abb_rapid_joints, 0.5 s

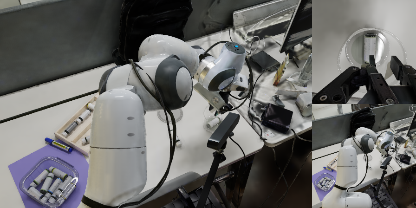R joints -27 52 -33 -90 41 131 1, 415 -563 87, 7 2 -100, 98 18 7, 27. Camera -171 6 1002, 59 -30 -75, -44 -90 0
MoveAbsJ [-27.2,52.4,-32.7,-90.5,40.7,131.3,0.9], vmax, fine, tool0;
g_MoveTo 26.8;

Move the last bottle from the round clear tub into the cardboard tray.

MoveAbsJ [-27.2,57.6,-33.0,-88.2,39.6,132.8,1.6], vmax, fine, tool0;
g_MoveTo 27.2;
